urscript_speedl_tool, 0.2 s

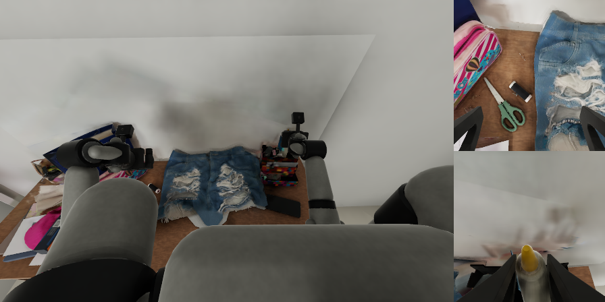R 271 479 554, 2 51 86, 100 1 -3, 27. L -316 438 370, -8 81 58, 99 1 13, 89. Base. Camera 674, 0 72 69, 100 1 0

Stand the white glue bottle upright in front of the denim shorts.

speedl(in_tool([0.003, 0.003, -0.001, 0.00, 0.02, 0.00]), a=5) # right
rq_move(255) # right
speedl(in_tool([0.000, 0.000, 0.000, 0.00, 0.00, 0.00]), a=5) # left
rq_move(3) # left
set_base([0.000, 0.000, 0.00])
